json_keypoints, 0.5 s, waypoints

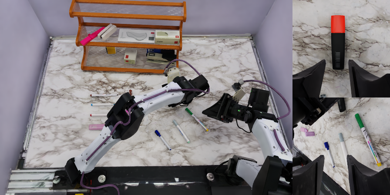R 237 -222 124, 56 66 -50, 7 -64 -76, 41. L 345 -89 53, 61 19 -77, 35 -93 5, 42. Camera -159 46 962, 49 -1 -87, -2 -100 0
{"right": {"points": [169.7, -301.9, 183.6, 234.3, -203.0, 146.6, 238.7, -241.8, 100.4]}, "left": {"points": [272.3, -111.8, 145.1, 356.1, -117.9, 54.0, 334.2, -60.1, 51.0]}}

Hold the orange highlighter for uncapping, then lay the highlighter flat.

{"right": {"points": [170.0, -301.6, 183.7, 234.9, -203.4, 145.8, 239.0, -242.0, 100.2]}, "left": {"points": [275.5, -118.4, 114.2, 357.0, -119.3, 20.8, 333.3, -60.9, 20.8]}}
